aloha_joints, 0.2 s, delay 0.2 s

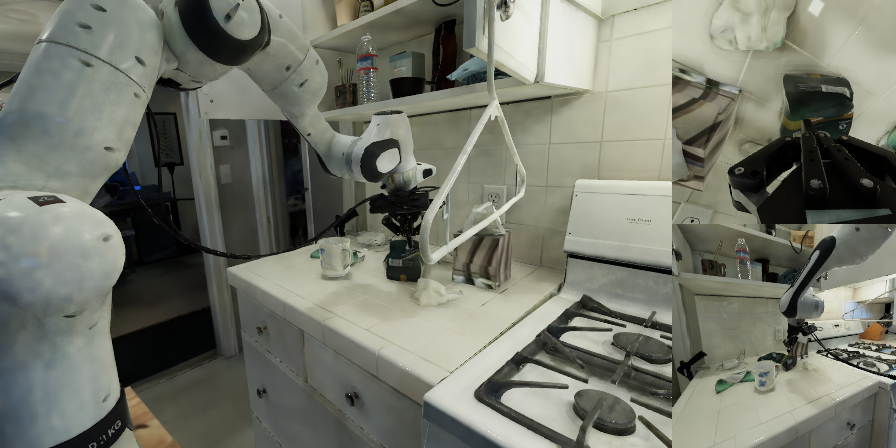R joints 9 30 -11 -101 14 149 -31, 742 -3 101, 32 4 -95, -35 93 -8, 0. Camera -32 -461 356, 71 67 -21, 67 -74 -6
[0.157, 0.517, -0.186, -1.761, 0.241, 2.598, -0.536, 0.00]

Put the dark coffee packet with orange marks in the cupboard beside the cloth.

[0.186, 0.593, -0.203, -1.605, 0.213, 2.441, -0.438, 0.00]
